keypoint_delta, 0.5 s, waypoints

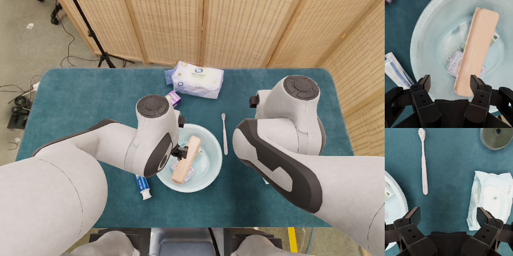R 216 688 229, 0 100 0, 100 0 1, 85. L -77 732 182, 1 100 -9, 98 -3 -19, 62. Camera 859, 0 93 36, 100 0 0

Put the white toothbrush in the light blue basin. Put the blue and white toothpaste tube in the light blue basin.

R440584566549500500452499500 L344522487541481519558499434
